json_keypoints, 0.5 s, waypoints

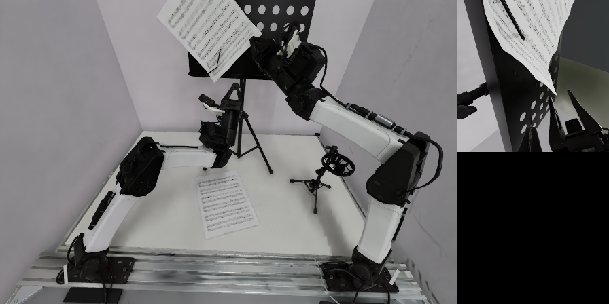R 453 -68 553, 77 51 38, -62 46 63, 32. L 420 -10 434, 67 -13 73, -73 5 68, 0. Camera -178 1 665, 76 1 -65, 3 -100 1
{"right": {"points": [360.7, -129.5, 507.1, 469.2, -80.2, 536.8, 436.6, -56.0, 569.8]}, "left": {"points": [339.3, 5.6, 346.9, 413.0, -9.6, 440.9, 427.6, -10.5, 427.2]}}

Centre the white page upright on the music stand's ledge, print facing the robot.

{"right": {"points": [378.3, -119.6, 507.7, 487.5, -69.9, 534.5, 454.9, -44.9, 568.2]}, "left": {"points": [338.3, 6.5, 349.1, 412.2, -8.7, 442.9, 426.8, -9.5, 429.2]}}
